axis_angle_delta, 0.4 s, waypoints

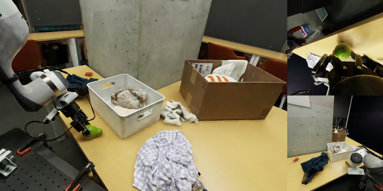R 523 84 40, 20 -55 -81, 69 66 -28, 65. Camera 159 -423 616, 74 43 -52, 53 -84 7

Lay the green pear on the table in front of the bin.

position: 0.0 0.0 0.0; rotation: -0.40 -0.91 0.13 0.1; gripper: 8.8
